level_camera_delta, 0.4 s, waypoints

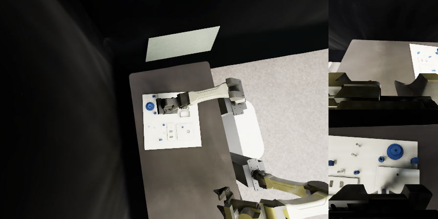R 31 1016 166, -42 91 -6, -14 1 99, 34. L 258 835 -322, -73 67 -13, -19 -2 98, 73. Camera 1058, -1 99 16, 100 1 0

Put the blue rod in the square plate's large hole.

R500500500500500500466 L500500500500500500500
